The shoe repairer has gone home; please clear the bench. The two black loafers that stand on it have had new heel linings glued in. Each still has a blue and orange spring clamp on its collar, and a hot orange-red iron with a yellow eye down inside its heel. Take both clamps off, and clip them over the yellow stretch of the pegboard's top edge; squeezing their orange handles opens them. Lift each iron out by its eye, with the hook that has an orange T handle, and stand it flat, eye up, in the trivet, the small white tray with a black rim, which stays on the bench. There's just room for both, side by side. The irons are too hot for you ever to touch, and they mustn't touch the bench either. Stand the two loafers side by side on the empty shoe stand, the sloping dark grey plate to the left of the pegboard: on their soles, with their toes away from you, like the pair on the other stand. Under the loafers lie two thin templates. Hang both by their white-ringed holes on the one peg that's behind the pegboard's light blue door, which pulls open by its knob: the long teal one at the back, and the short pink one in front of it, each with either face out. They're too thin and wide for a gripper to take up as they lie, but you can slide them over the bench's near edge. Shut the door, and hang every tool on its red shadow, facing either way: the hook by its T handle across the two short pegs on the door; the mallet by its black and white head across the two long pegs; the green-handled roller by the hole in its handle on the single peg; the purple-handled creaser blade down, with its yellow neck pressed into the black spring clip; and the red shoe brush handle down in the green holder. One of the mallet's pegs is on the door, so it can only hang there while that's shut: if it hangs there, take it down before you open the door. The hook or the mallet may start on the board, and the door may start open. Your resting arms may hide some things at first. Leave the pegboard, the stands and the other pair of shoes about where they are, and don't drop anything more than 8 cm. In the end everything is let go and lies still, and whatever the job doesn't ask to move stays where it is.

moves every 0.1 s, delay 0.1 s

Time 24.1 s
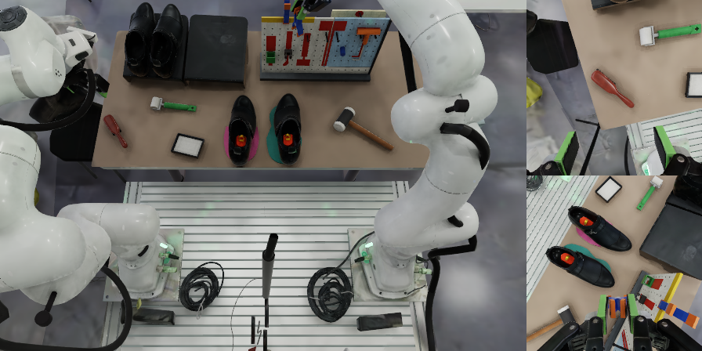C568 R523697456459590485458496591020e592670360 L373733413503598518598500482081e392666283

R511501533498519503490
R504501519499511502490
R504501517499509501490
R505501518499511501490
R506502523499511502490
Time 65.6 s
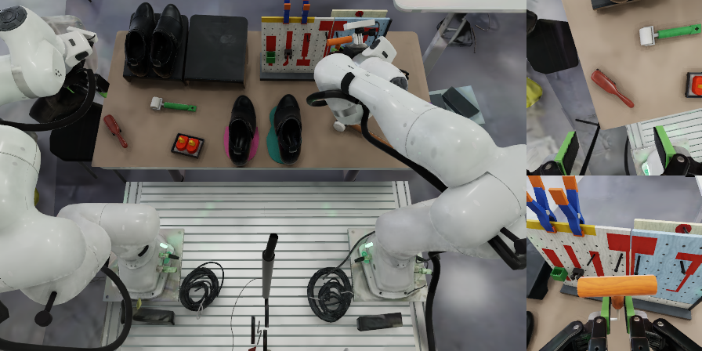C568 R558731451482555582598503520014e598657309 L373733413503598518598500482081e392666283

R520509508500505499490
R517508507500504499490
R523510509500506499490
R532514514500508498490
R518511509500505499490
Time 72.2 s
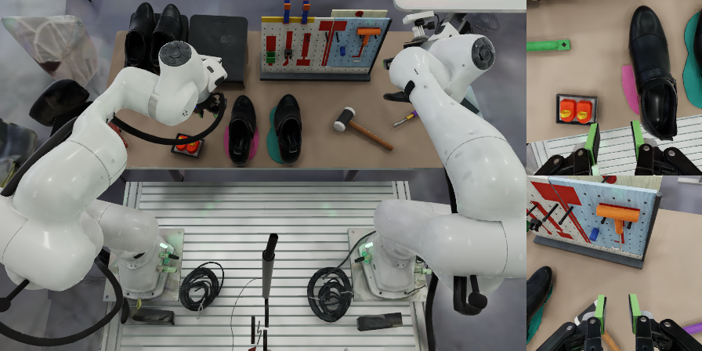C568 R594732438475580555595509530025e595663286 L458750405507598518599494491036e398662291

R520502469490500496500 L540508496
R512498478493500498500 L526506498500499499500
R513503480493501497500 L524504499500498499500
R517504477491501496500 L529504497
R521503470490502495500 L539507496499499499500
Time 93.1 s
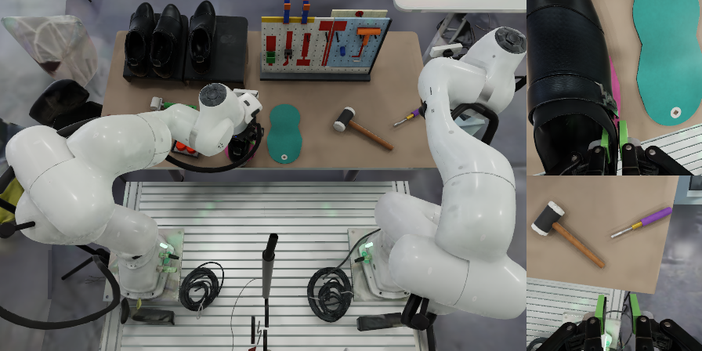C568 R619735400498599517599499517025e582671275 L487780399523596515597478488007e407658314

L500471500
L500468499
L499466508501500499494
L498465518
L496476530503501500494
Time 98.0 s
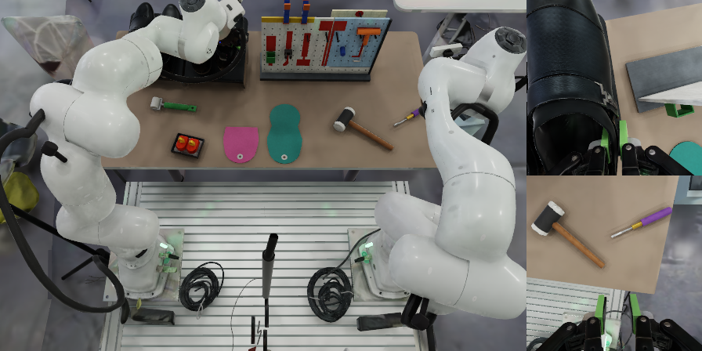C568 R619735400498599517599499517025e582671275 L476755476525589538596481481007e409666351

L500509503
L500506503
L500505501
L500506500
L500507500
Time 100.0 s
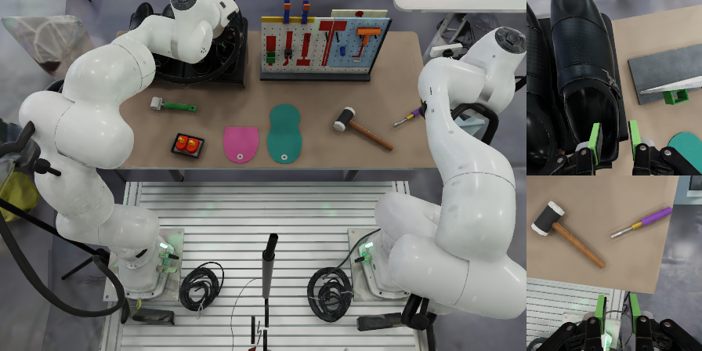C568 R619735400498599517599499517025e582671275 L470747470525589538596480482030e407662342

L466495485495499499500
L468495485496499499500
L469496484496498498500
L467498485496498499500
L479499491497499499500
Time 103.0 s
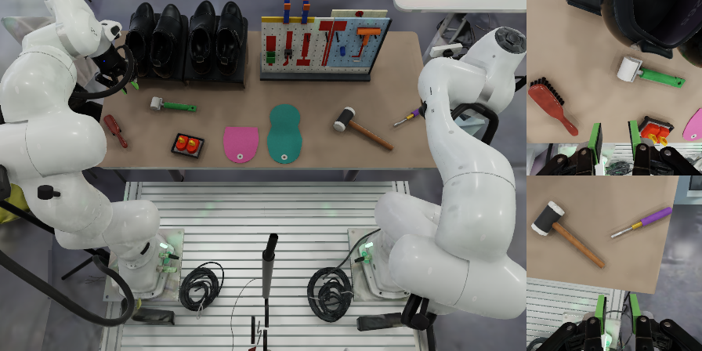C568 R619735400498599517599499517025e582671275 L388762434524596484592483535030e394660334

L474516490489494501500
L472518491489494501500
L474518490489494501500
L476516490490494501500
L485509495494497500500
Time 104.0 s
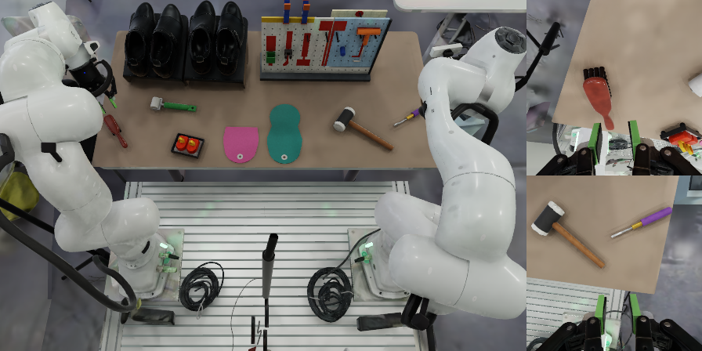C568 R619735400498599517599499517025e582671275 L368775425526589463585498553030e388665349

L493504498497499500500
L494504498498499500500
L494504498498498500500
L494504498497498500500
L495504499
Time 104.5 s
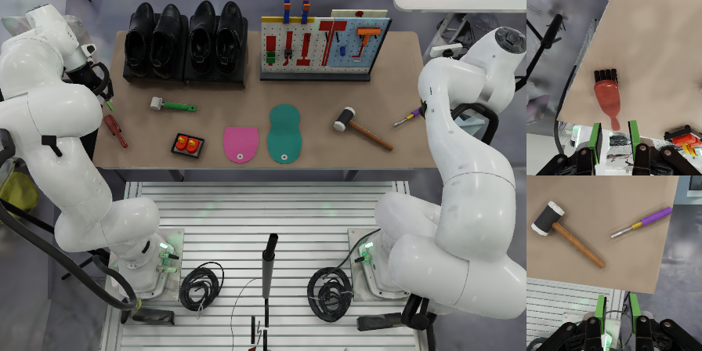C568 R619735400498599517599499517025e582671275 L365777424527587460583500556030e387666352

L497502500
hold
hold
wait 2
L501507498500500500530
L501514497500500500530
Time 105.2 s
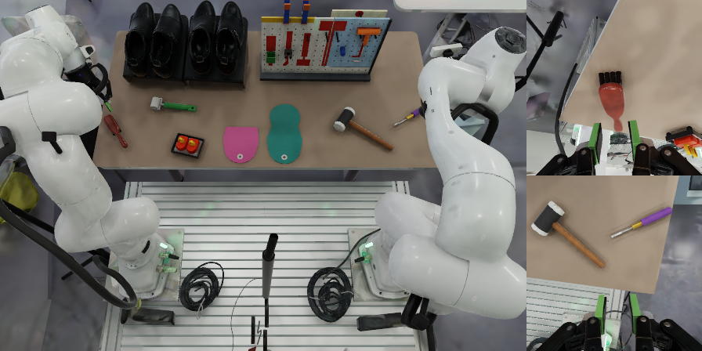C568 R619735400498599517599499517025e582671275 L365777424527587459583501556032e387667353

L502519496500500500528
L502519497501500499520
L501510499501500499511
L501509499
L501510499
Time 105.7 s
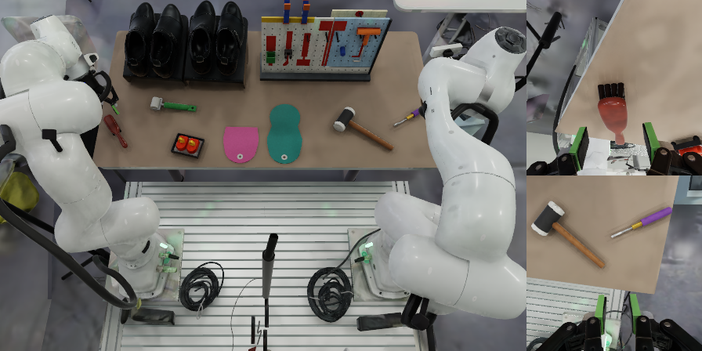C568 R619735400498599517599499517025e582671275 L365784422528587459583500556060e386667354

L502513499
L501508500
L501505500
L501505500
L502508499
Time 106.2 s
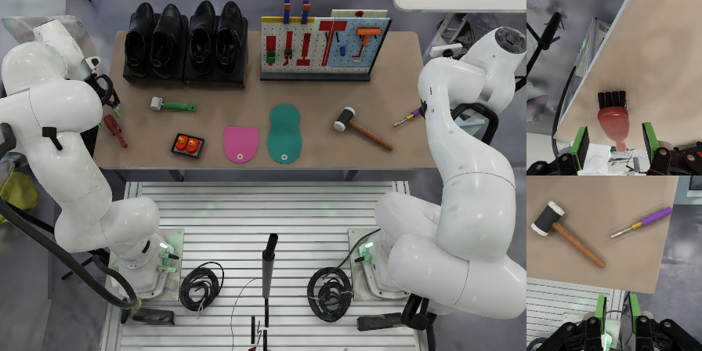C568 R619735400498599517599499517025e582671275 L365788421527587459583500556060e386668355

L502509499
L502508500
L501505501
L501502501
hold
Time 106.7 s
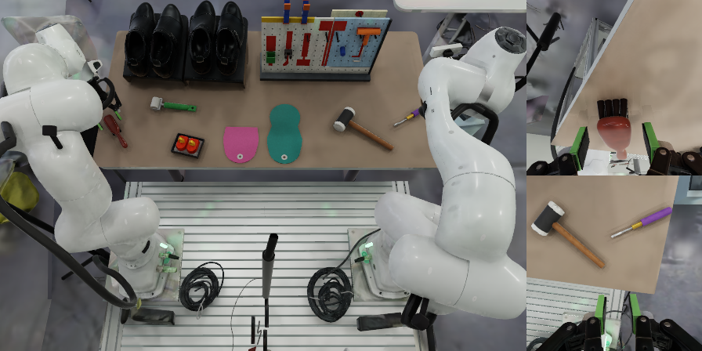C568 R619735400498599517599499517025e582671275 L366791421527587459583500556060e386668356

hold
L501501501501500500460
L501500501501500500460
L501500500501500500460
L500500500500500500460
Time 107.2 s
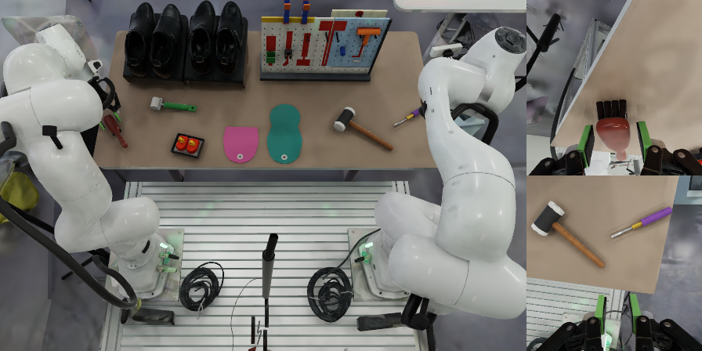C568 R619735400498599517599499517025e582671275 L366791421527587460583500556040e386668355

L500500500500500500460
L500501500500500500465
L501485500500500500465
L502469501500500500465
L513455504502500500490
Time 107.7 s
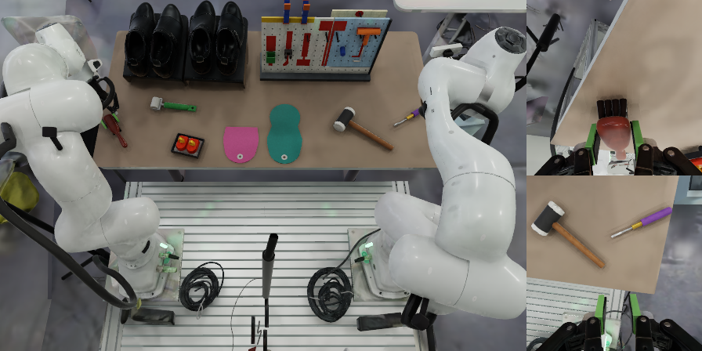C568 R619735400498599517599499517025e582671275 L366786421528587460583499556035e387667352

L523456506504501501490
L536464508506501501490
L541467510507501501490
L542467510507501500490
L542467511507502501490
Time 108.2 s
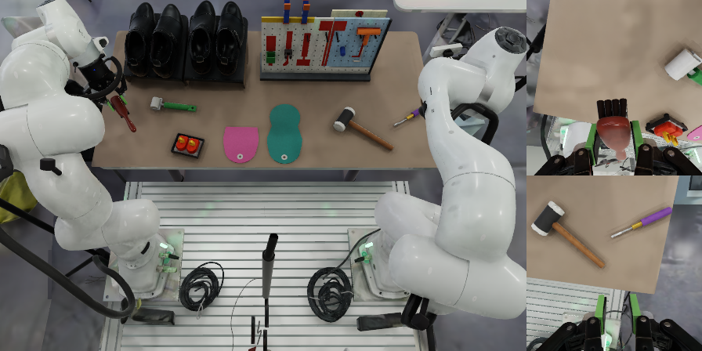C568 R619735400498599517599499517025e582671275 L384765426526592469584494553035e392661340

L542467511507502501490
L542466511507501501490
L541466511507501500490
L540466512507501501490
L541466512508501501490
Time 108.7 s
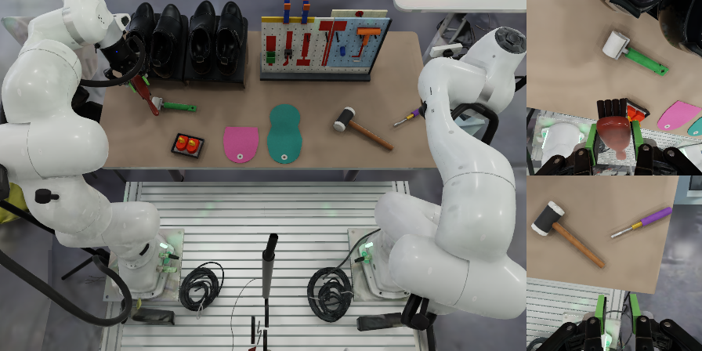C568 R619735400498599517599499517025e582671275 L406748433524595481586488549035e397659330

L542466512508501501490
L543468512508501501490
L543470513509502502490
L539478512510502502490
L532484509510502503490
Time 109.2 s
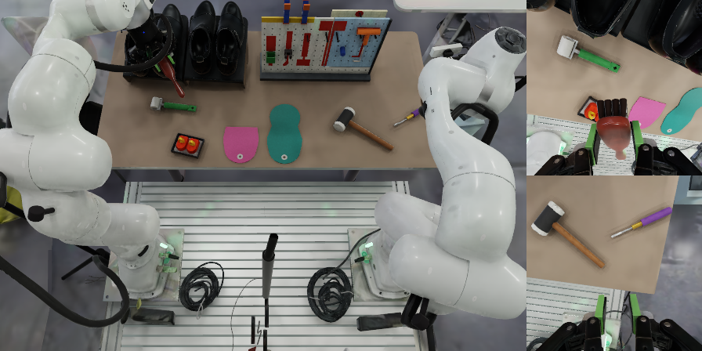C568 R619735400498599517599499517025e582671275 L428732440521598496589482543035e400658325

L528488508510502503490
L518492505506501502490
L519493505507501503490
L523494509511502504490
L532492509513502504490
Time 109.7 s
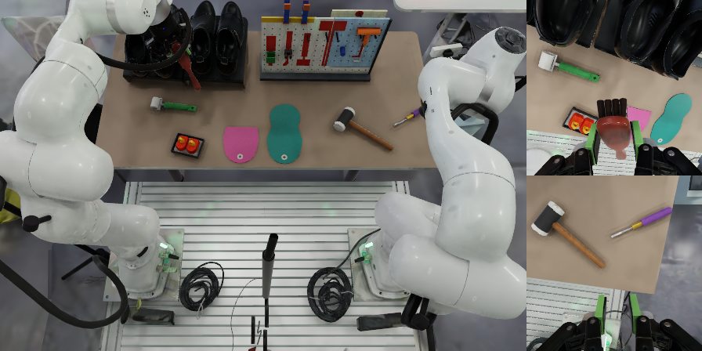C568 R619735400498599517599499517025e582671275 L441727445517598511591480536035e401658322

L531495507513502504490
L527496511514502505490
L524498508511502504490
L526499506511502505490
L525499511514502505490
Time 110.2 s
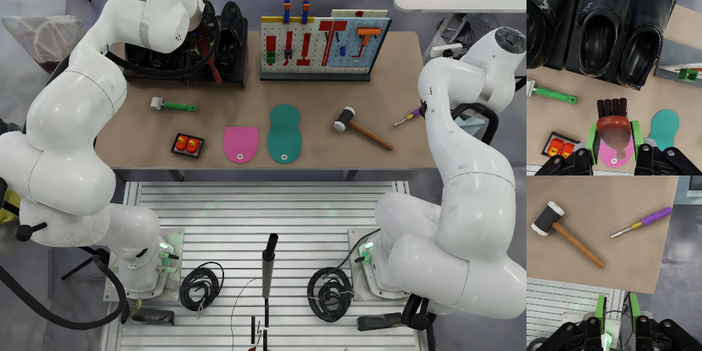C568 R619735400498599517599499517025e582671275 L456726449511594531594480527035e404658318

L522500507512501504490
L523503505512502504490
L522500511515503505490
L521500507511502504490
L522504506510501504490
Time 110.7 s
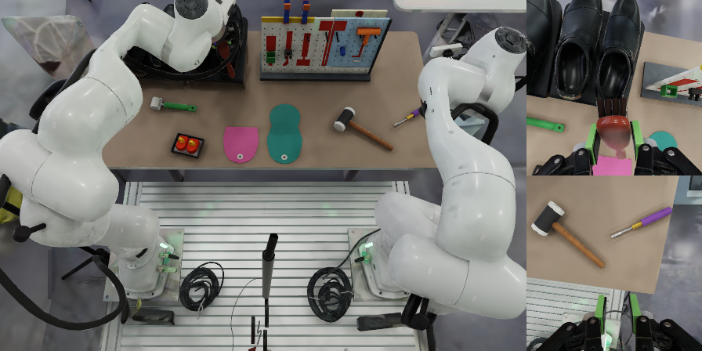C568 R619735400498599517599499517025e582671275 L470727452506585552597482518035e406658318

L522498514514502505490
L524501508512502503490
L522503506511501504490
L521497513515502505490
L524500508511502503490
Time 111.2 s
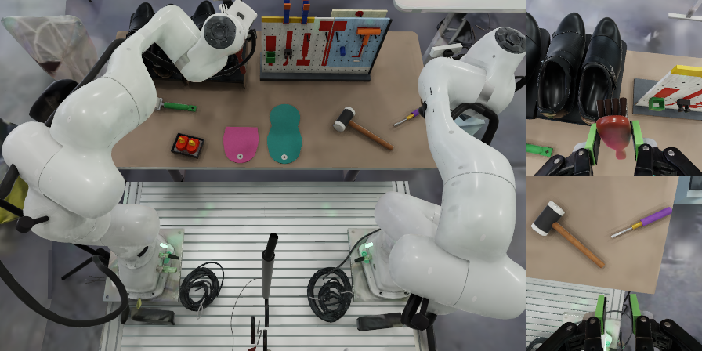C568 R619735400498599517599499517025e582671275 L481726457502572570599487510035e409659322

L523503508510502503490
L523497514515502505490
L524500508512502503490
L521502506510501503490
L515496511511502504490
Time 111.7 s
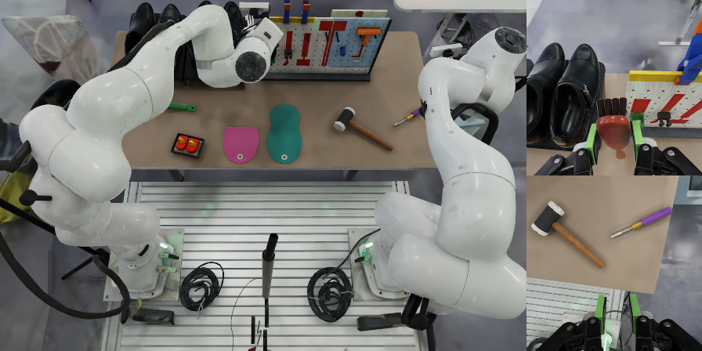C568 R619735400498599517599499517025e582671275 L491728460501559581600493504035e411660331

L524499508512502503490
L515501504506500502490
L508496506506500501490
L509497506506501502490
L513500504506502502490
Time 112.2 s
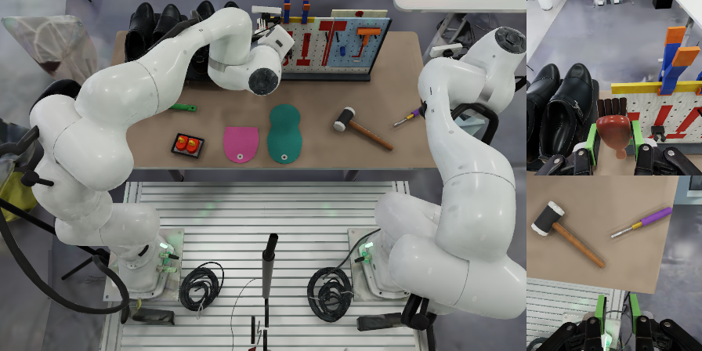C568 R619735400498599517599499517025e582671275 L499728463501547588600497501035e412661337

L511500504505501501490
L507497504505500500490
L507498503504500501490
L508499503504501501490
L508498504504501501490
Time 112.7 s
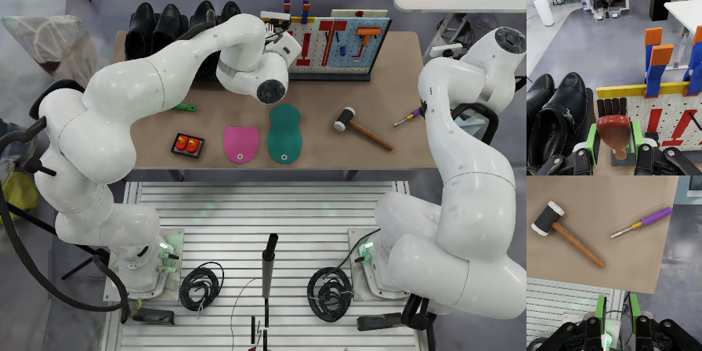C568 R619735400498599517599499517025e582671275 L503728464501541591600500499035e413663341

L505499503503500500490
L503498502
L501497501
L500497501
L500498501
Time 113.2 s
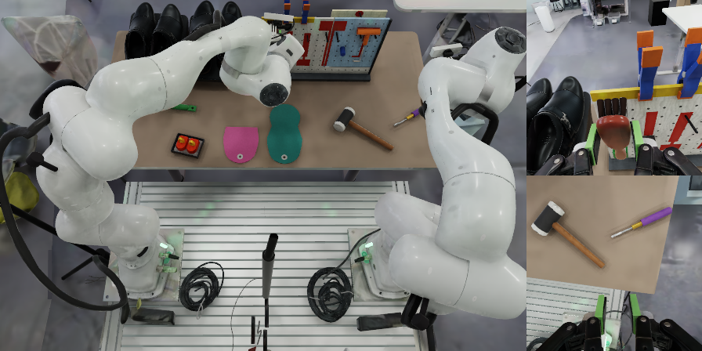C568 R619735400498599517599499517025e582671275 L505728465501539592600500499035e413663343

L500498501
hold
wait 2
L499503506
L499507513
L499511516501500500490
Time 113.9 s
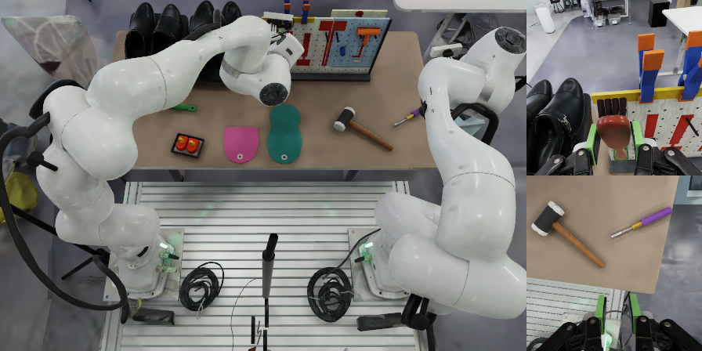C568 R619735400498599517599499517025e582671275 L504729467501538592600500499035e413664344

L500512515
L501512507
L502513503
L501515501
L501516502
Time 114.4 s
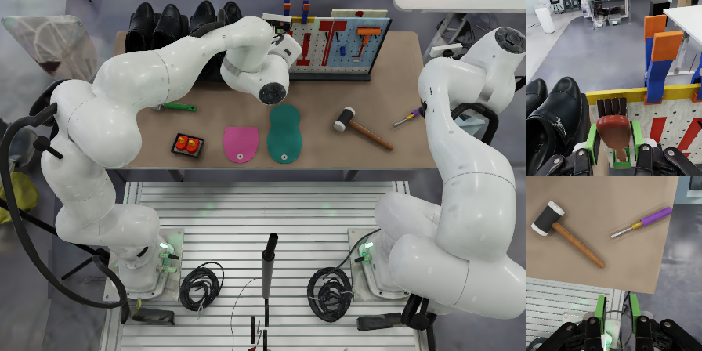C568 R619735400498599517599499517025e582671275 L504736471501537593600500499035e414667351

L500518501501500500490
L501520500503500500490
L500521499503500500490
L501519500503500500490
L500511500
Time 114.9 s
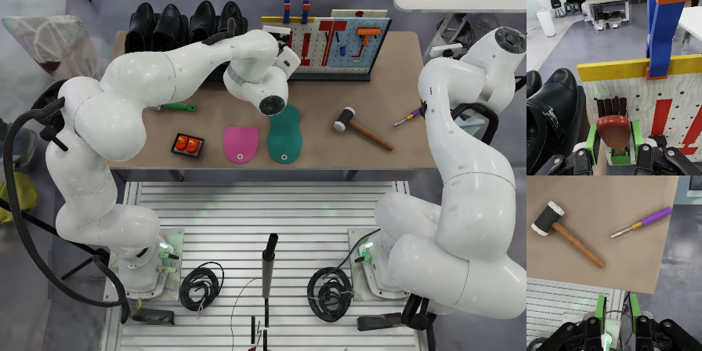C568 R619735400498599517599499517025e582671275 L504744472501533594600500499035e415669354

L500515500
L500517499500500500490
L500519499
L500514498
L500513498499500500490
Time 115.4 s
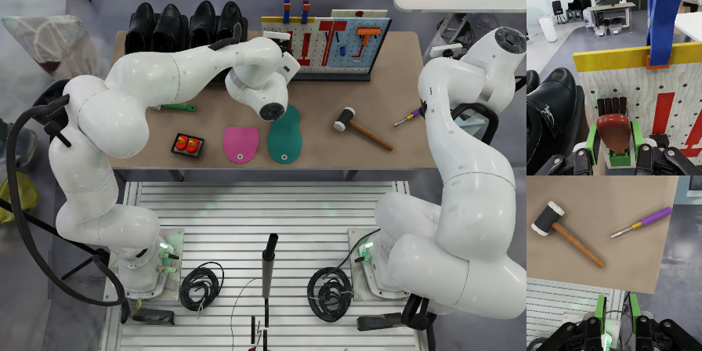C568 R619735400498599517599499517025e582671275 L504747472501530595600500499035e416670356

L500516498
L500519498500501500490
L500522498
L500522498
L499522497496500500490
